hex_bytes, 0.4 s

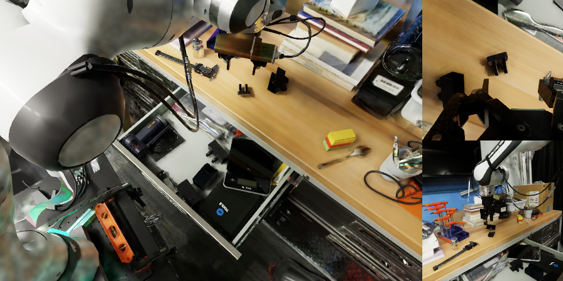R 80 606 559, 0 100 2, -97 -1 26, 72. Camera 1052, -1 88 47, 100 2 0

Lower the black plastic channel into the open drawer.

8237C68038018057242DE
